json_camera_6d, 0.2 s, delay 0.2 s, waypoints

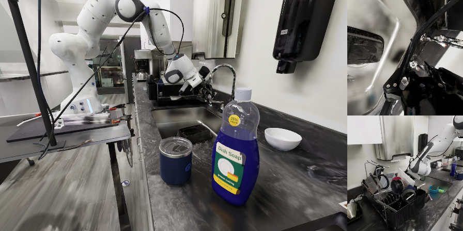R 233 -109 1024, 62 62 48, 49 -78 38, 48. Camera 464, 0 -94 -33
{"arm": {"position": [0.233, -0.109, 1.024], "rotation": [-0.616, 0.001, 0.788, 0.490, -0.783, 0.385], "gripper": 0.048}}

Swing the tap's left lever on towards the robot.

{"arm": {"position": [0.233, -0.109, 1.024], "rotation": [-0.614, -0.005, 0.789, 0.495, -0.781, 0.381], "gripper": 0.048}}
